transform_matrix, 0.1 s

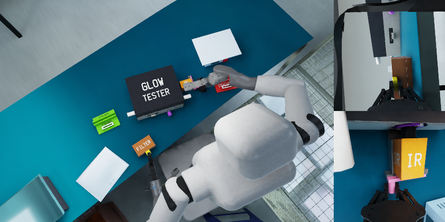R 433 -149 33, 28 14 -95, 96 -13 26, 14. L 198 267 43, 98 -19 0, 0 0 -100, 10. Camera 64 237 1263, 24 -12 -96, -43 -90 1
right matrix: 0.083 0.958 0.275 0.433 0.982 -0.126 0.142 -0.149 0.170 0.259 -0.951 0.033; gripper: 0.014
left matrix: -0.190 -0.002 0.982 0.198 -0.982 0.001 -0.190 0.267 -0.001 -1.000 -0.002 0.043; gripper: 0.010

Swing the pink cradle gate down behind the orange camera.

right matrix: 0.084 0.958 0.275 0.433 0.982 -0.126 0.142 -0.149 0.170 0.259 -0.951 0.033; gripper: 0.030
left matrix: -0.190 -0.002 0.982 0.198 -0.982 0.002 -0.190 0.267 -0.001 -1.000 -0.002 0.043; gripper: 0.028
